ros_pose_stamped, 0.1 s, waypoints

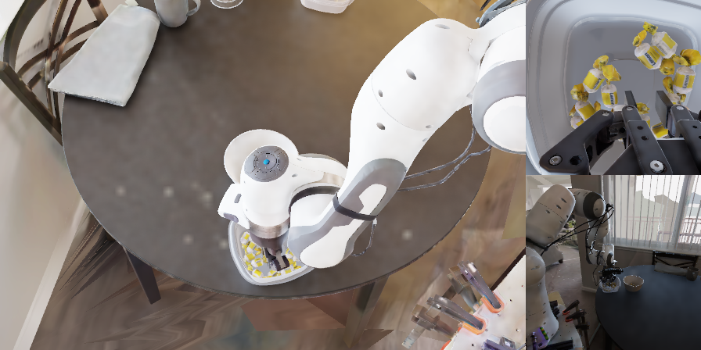R 492 243 19, -3 -2 -100, -94 35 3, 26. Camera 163 580 1082, 38 -37 -85, -69 -72 0
pose: {position: {x: 0.4924, y: 0.2435, z: 0.0188}, orientation: {x: 0.571, y: -0.821, z: -0.002, w: 0.019}}
gripper: {position: 0.0258}

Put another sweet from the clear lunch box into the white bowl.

pose: {position: {x: 0.4959, y: 0.2482, z: 0.0143}, orientation: {x: 0.573, y: -0.820, z: 0.000, w: 0.004}}
gripper: {position: 0.0260}
